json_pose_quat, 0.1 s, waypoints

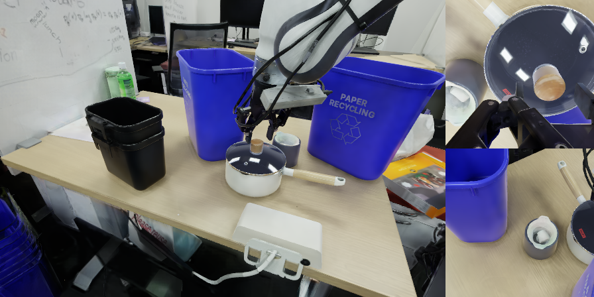R 625 105 146, 12 -4 -99, 33 94 0, 60. Camera 265 527 459, 65 -54 -54, -62 -78 3
{"arm": {"position": [0.625, 0.105, 0.146], "rotation": [0.065, 0.169, 0.984, -0.011], "gripper": 0.060}}

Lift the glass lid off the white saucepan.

{"arm": {"position": [0.628, 0.105, 0.120], "rotation": [0.068, 0.169, 0.983, -0.010], "gripper": 0.022}}
